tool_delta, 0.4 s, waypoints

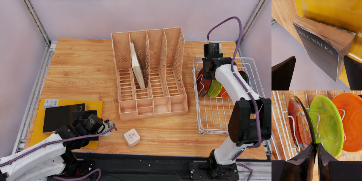R 345 811 566, 32 77 55, 95 -26 -18, 6. L -264 876 370, -12 71 70, 1 70 -71, 83. Camera 961, -1 86 52, 100 1 0

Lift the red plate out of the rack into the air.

R537523445502498500494 L519515495490519501501
